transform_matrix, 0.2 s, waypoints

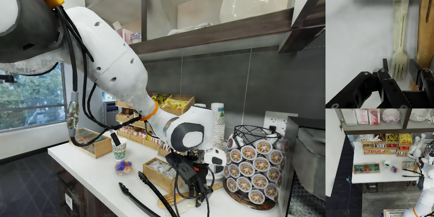R 640 -259 27, 0 0 -100, 48 88 0, 38. Camera 222 -412 435, 79 59 -16, 60 -80 2
matrix: -0.877 0.480 -0.003 0.640 0.480 0.877 0.005 -0.259 0.005 0.003 -1.000 0.027; gripper: 0.038

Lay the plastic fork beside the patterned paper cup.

matrix: -0.877 0.481 -0.001 0.640 0.481 0.877 0.001 -0.255 0.001 0.000 -1.000 0.012; gripper: 0.037
